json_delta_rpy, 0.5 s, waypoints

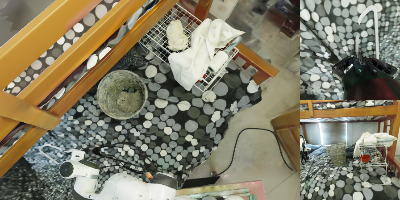R 289 709 32, 0 3 -100, -57 82 2, 14. Camera 310 311 1411, 25 -2 -97, -8 -100 0

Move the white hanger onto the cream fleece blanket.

{"arm": {"position": {"x": -10.6, "y": 3.7, "z": -1.3}, "rotation": {"roll": -0.2, "pitch": 1.6, "yaw": 0.5}, "grip": 0.39}}
